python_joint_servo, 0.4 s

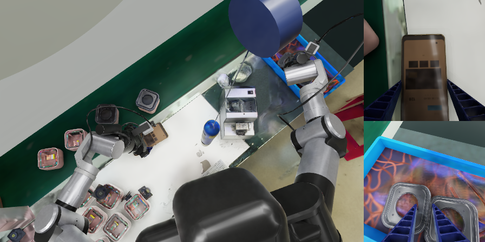R joints -44 -51 20 -34 -34 43 -46, 489 -644 64, 43 -50 -75, -77 -64 0, 30. L joints -42 45 -47 -86 72 58 131, 394 98 25, 11 -48 -87, -98 -22 0, 80. Camera 138 25 1112, 25 -9 -96, -33 -95 0
right.servo_j([-0.771, -0.891, 0.352, -0.592, -0.589, 0.742, -0.795])
right.gripper.move(0.030)
left.servo_j([-0.731, 0.786, -0.822, -1.503, 1.258, 1.007, 2.292])
left.gripper.move(0.080)

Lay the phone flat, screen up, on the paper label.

right.servo_j([-0.676, -0.972, 0.337, -0.845, -0.583, 0.875, -0.696])
right.gripper.move(0.036)
left.servo_j([-0.628, 0.870, -0.841, -1.845, 1.118, 1.013, 2.080])
left.gripper.move(0.040)
